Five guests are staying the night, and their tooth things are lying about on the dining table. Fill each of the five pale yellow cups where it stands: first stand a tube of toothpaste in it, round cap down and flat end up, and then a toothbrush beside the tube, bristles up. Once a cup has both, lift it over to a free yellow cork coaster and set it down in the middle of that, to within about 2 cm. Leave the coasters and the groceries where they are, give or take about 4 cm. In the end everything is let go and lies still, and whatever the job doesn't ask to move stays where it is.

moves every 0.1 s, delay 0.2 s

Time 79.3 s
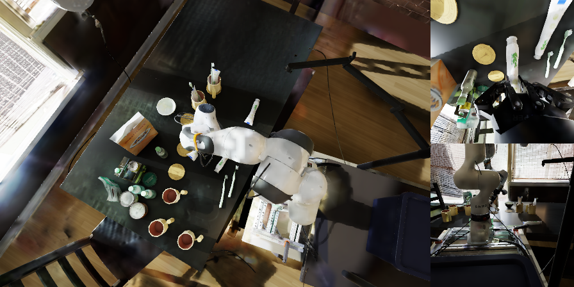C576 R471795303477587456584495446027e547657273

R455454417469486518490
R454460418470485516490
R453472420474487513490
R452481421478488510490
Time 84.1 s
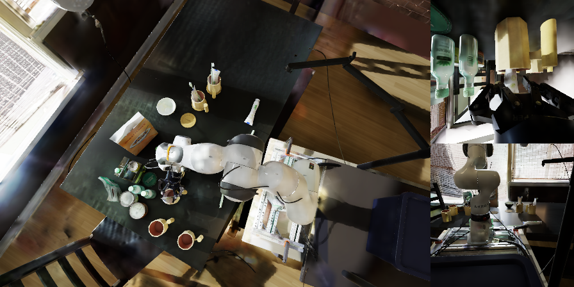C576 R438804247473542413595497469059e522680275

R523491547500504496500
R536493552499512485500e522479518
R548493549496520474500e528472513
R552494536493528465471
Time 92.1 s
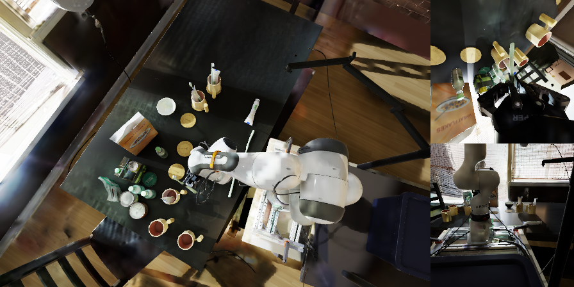C576 R459776266439565455523460411011e567648263

R448504479511471529490
R449511479508477523490
R461517483505486514490
R472519486503491508490
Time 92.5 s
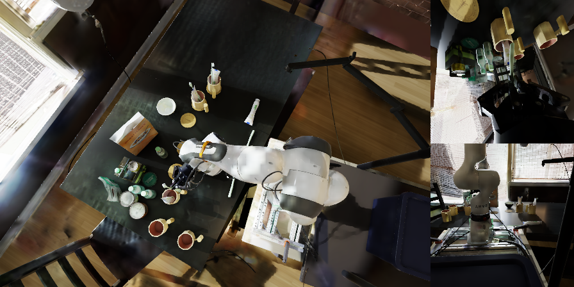C576 R445774261437551442560484421011e556652265

R484513489502495504490
R492505491501497502490
R496498492
R499494492
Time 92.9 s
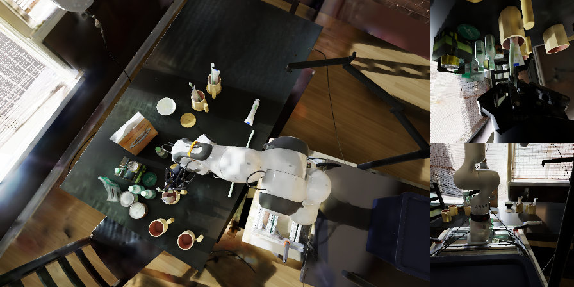C576 R438780260437549439565490425011e547656266

R500493492
R501494491
R501495492
R502495494
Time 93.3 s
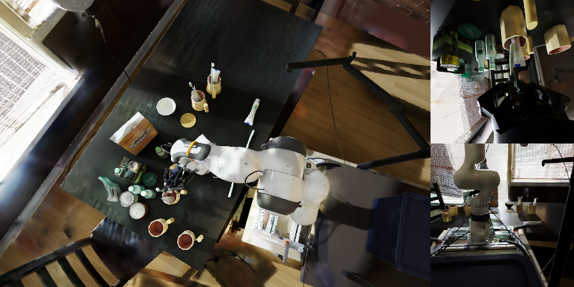C576 R438780259437549439566491425011e546657266

R502495496
R502496499
R502497501
R503498502
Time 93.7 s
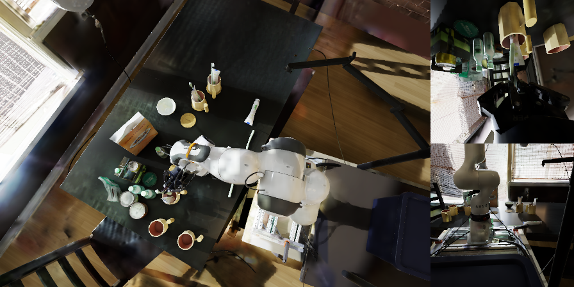C576 R437779257438548438567491426011e546657265

R503500502
R504501501
R503501500
R503500499
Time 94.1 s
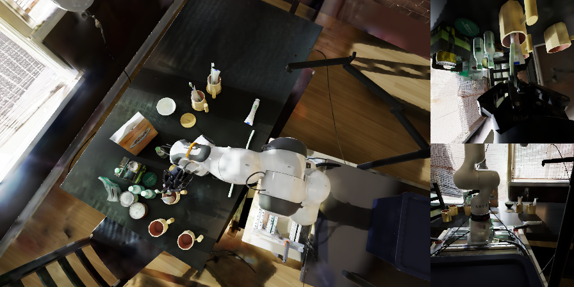C576 R438779258438548439566491426011e546656265

hold
hold
hold
hold
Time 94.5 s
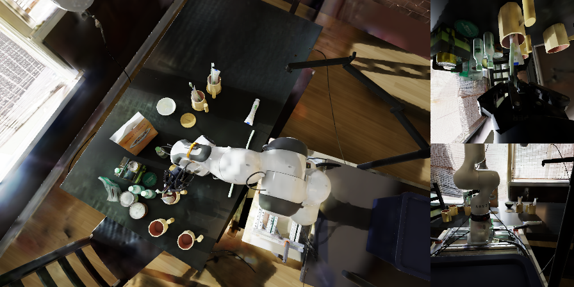C576 R438779257438548438566491426011e547656265

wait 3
R500506499500499500490
R500510499501498501490
R499523499503497502490
R499536499504496504490
R498552499504497504490
